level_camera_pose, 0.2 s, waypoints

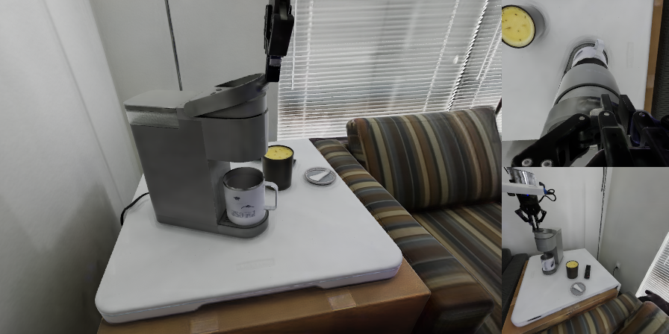R 33 89 455, -8 100 1, 5 1 -100, 14. Camera 434, -2 51 86, 100 4 0
R508522364492600501505501400014

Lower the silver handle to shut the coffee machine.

R509530363491600500506500400015
